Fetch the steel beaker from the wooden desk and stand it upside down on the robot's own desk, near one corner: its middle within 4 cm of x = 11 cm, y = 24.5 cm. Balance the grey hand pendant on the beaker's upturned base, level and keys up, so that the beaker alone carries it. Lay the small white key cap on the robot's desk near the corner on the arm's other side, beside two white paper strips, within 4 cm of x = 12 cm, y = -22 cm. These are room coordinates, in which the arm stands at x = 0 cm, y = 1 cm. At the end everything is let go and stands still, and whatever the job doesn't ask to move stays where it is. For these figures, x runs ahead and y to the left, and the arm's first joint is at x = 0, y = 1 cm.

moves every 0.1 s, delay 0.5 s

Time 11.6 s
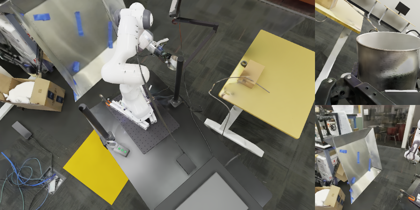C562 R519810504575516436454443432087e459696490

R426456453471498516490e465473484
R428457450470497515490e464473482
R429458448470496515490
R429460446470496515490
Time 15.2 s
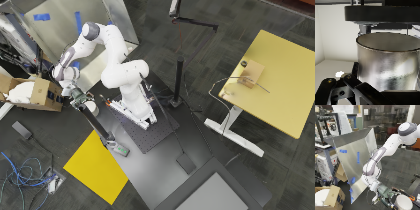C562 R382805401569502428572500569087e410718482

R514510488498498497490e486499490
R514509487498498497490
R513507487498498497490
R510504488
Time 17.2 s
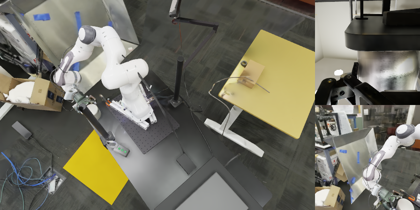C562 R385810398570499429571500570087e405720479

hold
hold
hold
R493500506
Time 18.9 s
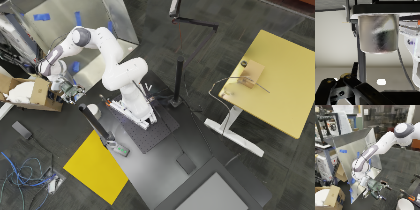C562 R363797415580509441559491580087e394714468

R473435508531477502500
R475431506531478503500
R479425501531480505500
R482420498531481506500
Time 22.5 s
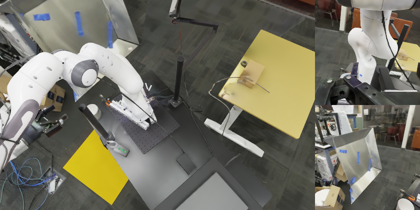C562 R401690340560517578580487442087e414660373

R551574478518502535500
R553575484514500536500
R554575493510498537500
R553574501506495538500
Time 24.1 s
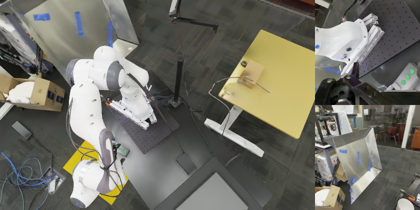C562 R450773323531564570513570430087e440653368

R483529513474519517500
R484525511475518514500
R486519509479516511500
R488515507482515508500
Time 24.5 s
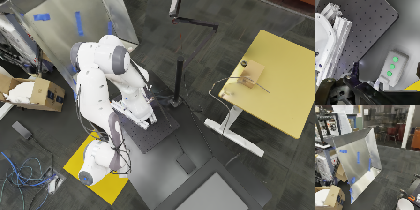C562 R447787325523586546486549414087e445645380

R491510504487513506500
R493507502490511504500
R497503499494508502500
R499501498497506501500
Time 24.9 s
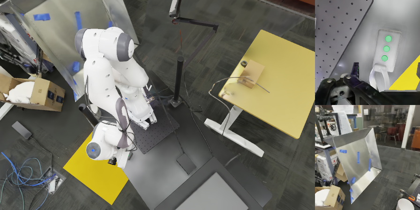C562 R441796328513597518467521408087e448642390

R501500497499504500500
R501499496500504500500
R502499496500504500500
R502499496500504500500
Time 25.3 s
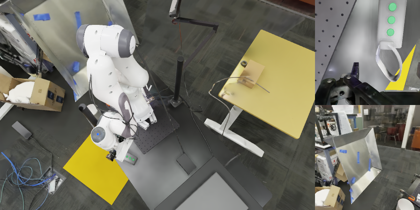C562 R439800330509600504459508409087e449641393

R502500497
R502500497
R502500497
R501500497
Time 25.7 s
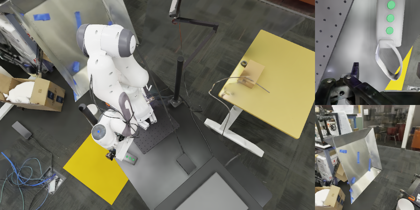C562 R438799330508600503457506410087e449641393

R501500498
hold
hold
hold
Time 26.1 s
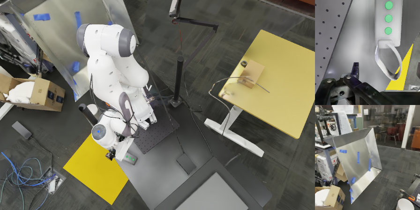C562 R439799330508600503455506411087e449641393

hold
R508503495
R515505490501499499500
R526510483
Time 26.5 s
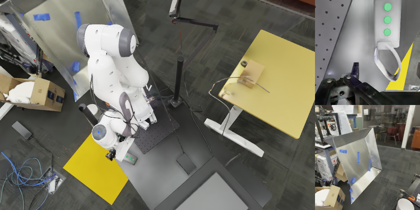C562 R439799329508600503455506411087e449641393

R534515478
R535527479502499499500
R533538481
R522545489501498499482
R512548495501498499482
R505542499501499500485
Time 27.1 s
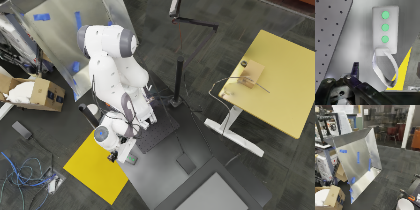C562 R444799326509600502455506411087e449642390

R502535500501499500495
R500526499
R499519499
R499513499
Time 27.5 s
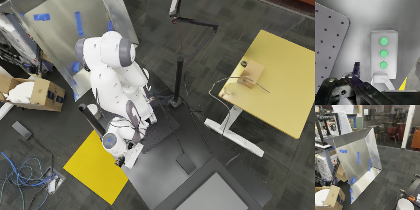C562 R452808321510599503456507411075e448646379

R499510499
R499508500
R498507500
R498506500500498502460
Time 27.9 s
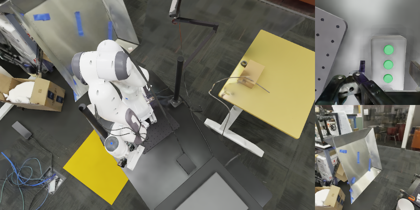C562 R452816322511599503455508411070e445650370

R498505501500498502460
R499505501500498501460
R499505501500498501460
R499505501500499501460
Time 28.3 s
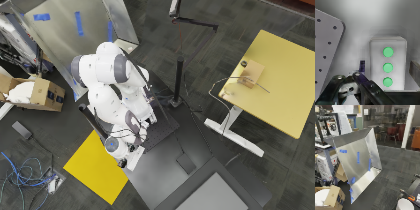C562 R453817321511599503455508411070e445652368

R499505501500499501460
R499505501500499501460
R499505501
R499505501
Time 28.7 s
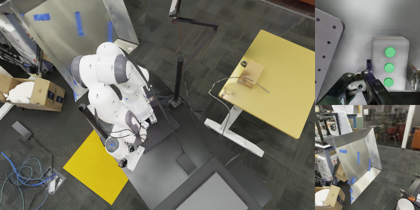C562 R452817321510599503456508411051e445652368

R499505501
R499505501
R499505501
R499505501
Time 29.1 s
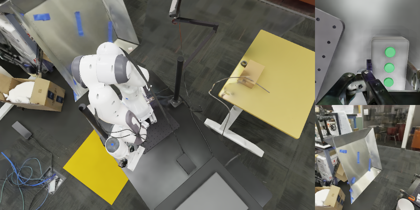C562 R452817321510599503456507410051e445652368

R499505501
R499505501
R499505501
R499505501
R499505501
R499505501
R500496498
R502487494
R503472489
R503458485
R498441483502501501490
R493429482503502502490
R480420482503504503490
R467416483503505504490
R451417489503505504490
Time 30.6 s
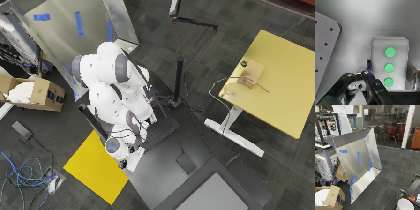C562 R453814318510599503456507410051e446650371

R441421493504505504490
R434427499504505502490
R432432502503504501490
R429437506503502500490
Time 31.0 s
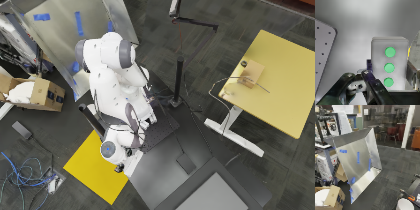C562 R449795310508600504453507412051e449644384

R428441509502501499490
R427445514
R427448519502500498490
R428454529
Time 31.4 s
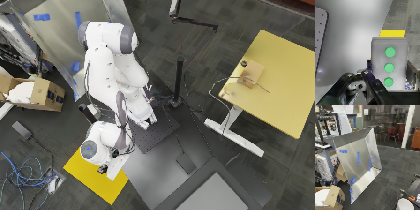C562 R430774307506600505446507416051e450640398

R430458537502498498490
R435466549501497498490
R440472559501496497490
R448480569500495497490
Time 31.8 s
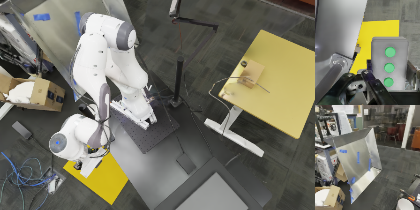C562 R407759309506600505443508418051e449639404

R454486576500495497490
R463495581499494498490
R471502585499493498490
R482513587499490498490
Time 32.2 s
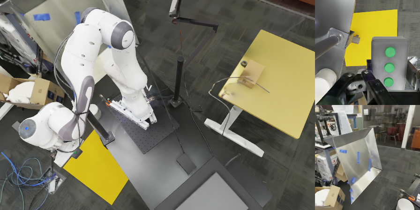C562 R385749322507600505442508419051e448638408

R489521586498489498490
R498533582497487499490
R505541578497485500490
R515549572497483500490
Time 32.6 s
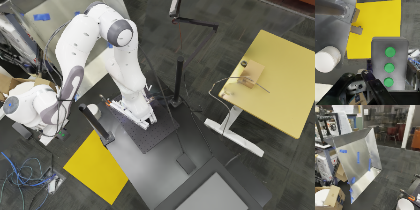C562 R369748344508600505443509418051e450638414

R522553566497483501490
R527555558497483501490
R530555551497483501490e506502513
R531551539497485501490e500501508
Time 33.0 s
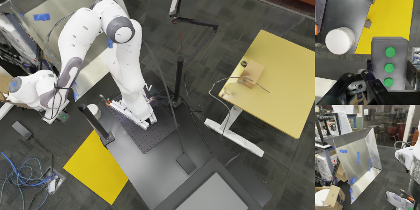C562 R365757370510599506451510413051e453639419

R530549530497488501490
R526543520497491501490
R522539514498493500490
R517531510499495500490
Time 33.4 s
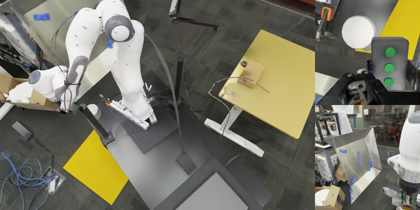C562 R371774389510599507464510407051e454639422

R512526507500496500490
R508519506500497500490
R506514505
R504510505
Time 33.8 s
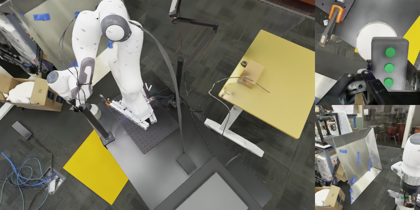C562 R380788396509599505471508405051e451639422

R503507504
R503505503
R502503503
R502502503
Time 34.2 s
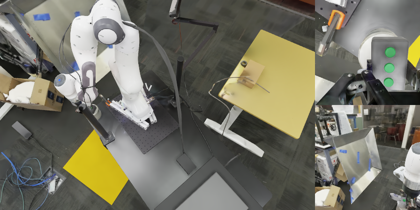C562 R384795397509599506472508404051e446639418

R501501503
R501500503
R501500502
R501500502
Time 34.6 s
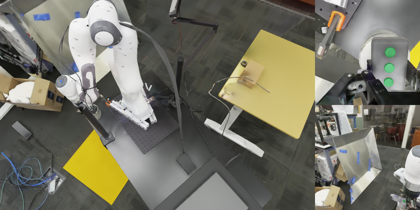C562 R384797397510599506473509404051e443639417

R501500502
R501500502
R501499502
hold
hold
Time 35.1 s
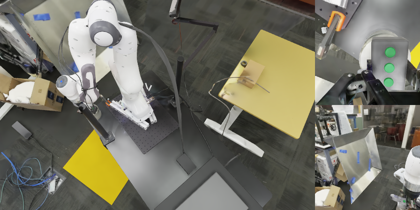C562 R384797397509599506473508404051e443639416

hold
hold
hold
hold
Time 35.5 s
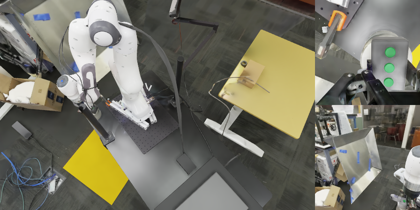C562 R385797398509599506474508404051e443639417

hold
hold
hold
hold
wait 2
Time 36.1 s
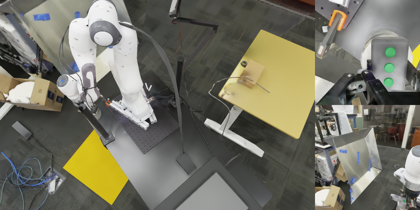C562 R385797398509599506474508404051e443639417

hold
R500500500500500500521
R500500500500500500521
R500500500500500500521
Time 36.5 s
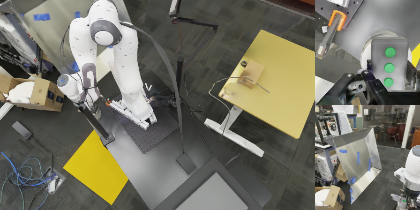C562 R385797398509599505474507404051e444639417

R500500500500500500515
R500500500500500500506
hold
R500493501
R499487502
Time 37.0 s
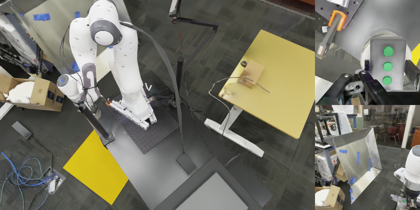C562 R385797398509599505474507404065e444639417

R499473503
R498460504
R498450515
R499445526
R502452535500500499500
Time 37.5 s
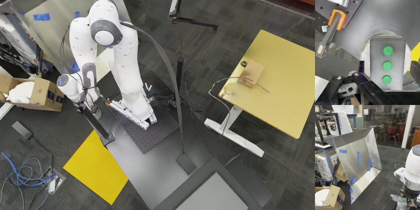C562 R384796398508600505475507404071e447639419

R505461539
R505473532499499499460
R505482524499499499460
R505491513499499498460
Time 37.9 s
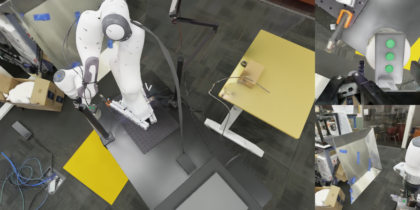C562 R384785402509599506474508404071e459640425

R504496505500499498465
R504499501500499498473
R503500500500500498482
R503500500500500498491
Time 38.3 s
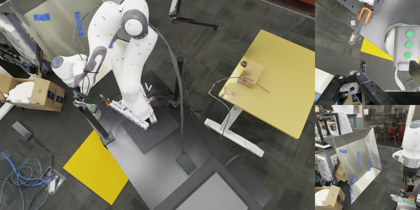C562 R384775413509599506474508404059e474644432

R503500500
hold
hold
hold
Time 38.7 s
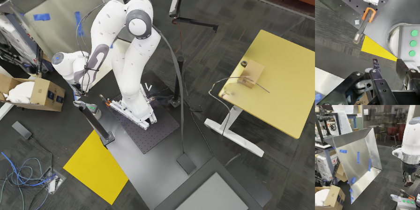C562 R385774414509599505474507404024e478645433

hold
R499499499
R498499499
R498499499
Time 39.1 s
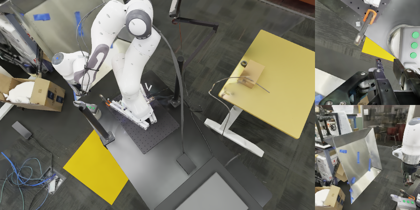C562 R386775414510599505474508404023e478645433

R498499499
hold
hold
hold
hold
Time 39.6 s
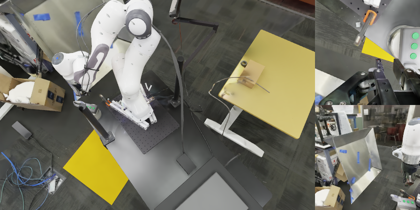C562 R386775414510599505474508404023e478645433

R500501501501500500500e499499499
R497501505502499501500e499499497
R492501512504498503500e497497494
R487501520507497504500e495496490
R481502529511495506500e492494485
R475502536513494508500e489492480
R471503539515492510500e485490476
R468503541516491511500e481489474
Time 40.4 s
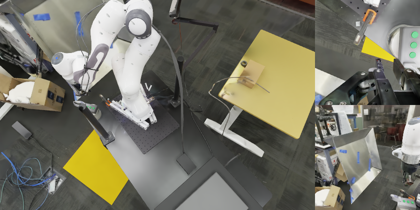C562 R385774414510599506475508404023e477645433

R467504541517489511500e477489472
R467504539517487510500e473488472
R468506535516485509500e469489472
R470508531515482507500e465489474
